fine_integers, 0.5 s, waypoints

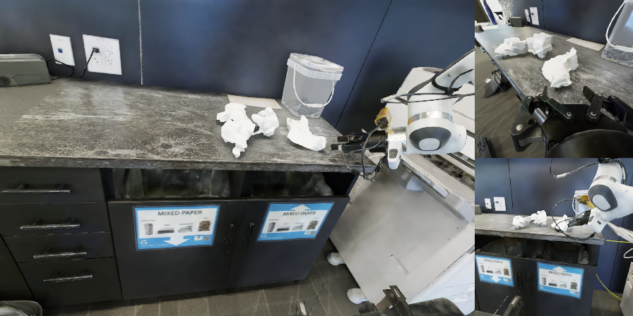R 704 -187 46, 64 63 -45, 70 -71 0, 85. Camera 35 376 408, 81 -25 -54, -19 -97 17
70430,-18677,4636,-22006,-9036,-13578,8468

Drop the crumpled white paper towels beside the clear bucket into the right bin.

72908,-15241,2358,-22012,-9177,-13491,8480
